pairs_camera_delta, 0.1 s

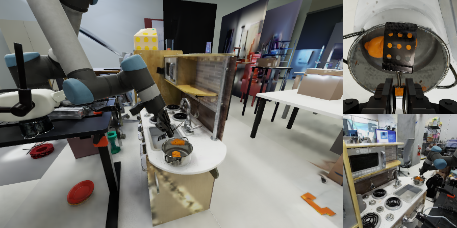R -6 73 532, 43 85 31, 10 -39 92, 12. Camera 405, 0 -92 -39

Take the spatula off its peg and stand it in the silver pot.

position x=+22 y=+8 z=+0 rotation rx=+0.0 ry=+0.0 rz=+0.1 grip=-11
